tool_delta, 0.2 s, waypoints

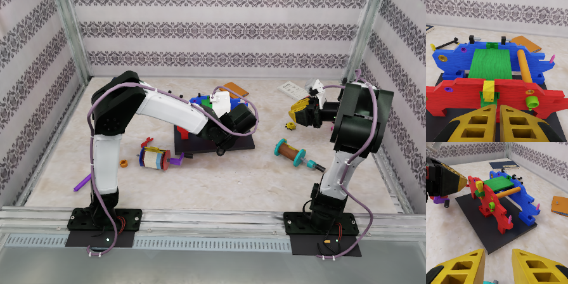R 245 631 805, -86 30 42, 44 -1 90, 21. L 17 670 823, -8 35 93, 100 -3 10, 0. Camera 820, 0 69 73, 100 0 0

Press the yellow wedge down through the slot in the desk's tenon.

R500500500500500501499 L520490504501473499500
